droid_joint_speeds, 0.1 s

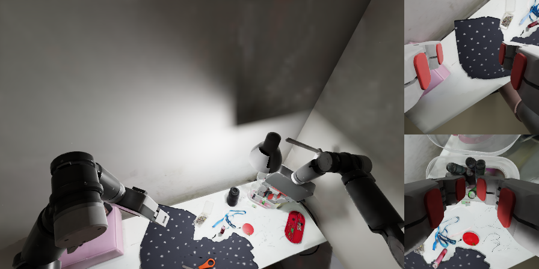R joints -63 72 81 -61 28 74 30, 495 -314 57, 23 13 -97, -53 -82 -24, 24. L joints -104 -112 157 -116 7 133 -44, 339 171 238, 20 -6 -98, -37 -93 -1, 105. Torso joints 265. Base. Camera 77 -1 905, 69 -2 -72, -1 -100 1

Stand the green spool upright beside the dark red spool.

[-0.01, 0.01, 0.01, 0.06, -0.01, -0.05, -0.03, 0.77, 0.00, 0.00, 0.00, 0.00, 0.00, 0.00, 0.00, 0.01, 0.000, 0.000, 0.000, 0.00]
